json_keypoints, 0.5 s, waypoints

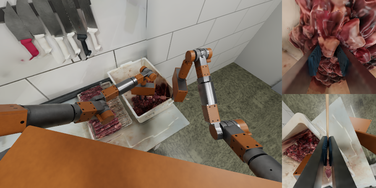R 497 -101 215, 0 0 -100, -99 -12 0, 2. L 562 96 45, 0 0 -100, 13 -99 0, 28. Base. Head 12 54. Camera 60 11 810, 57 11 -81, 20 -98 1
{"right": {"points": [497.9, -100.5, 335.2, 508.6, -99.3, 215.1, 486.2, -101.9, 215.2]}, "left": {"points": [561.9, 96.5, 165.3, 564.9, 72.6, 45.3, 558.9, 120.0, 45.2]}, "base": [0.0, 0.0, 0.000], "head": [0.211, 0.943]}

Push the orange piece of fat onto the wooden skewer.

{"right": {"points": [497.5, -98.5, 336.3, 506.8, -97.0, 216.2, 486.9, -99.5, 216.4]}, "left": {"points": [558.1, 95.9, 264.4, 560.8, 75.8, 144.4, 557.1, 116.9, 144.5]}, "base": [-0.1, 0.0, 0.000], "head": [0.209, 0.942]}
